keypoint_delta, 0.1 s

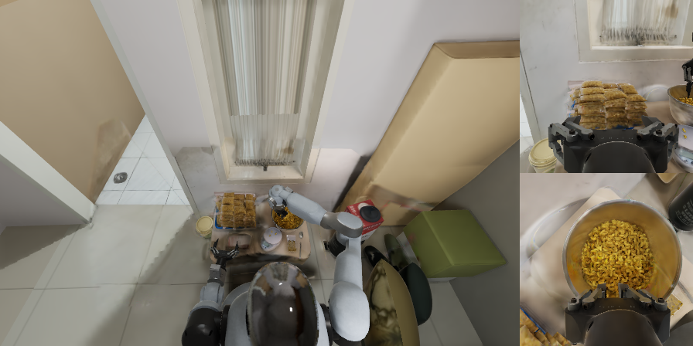R 109 1194 646, 10 99 11, 71 1 -70, 20. L -189 1128 477, 11 29 95, 99 2 -12, 102. Camera 1312, -1 77 64, 100 2 0

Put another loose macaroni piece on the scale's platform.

R510525510498501498502500489
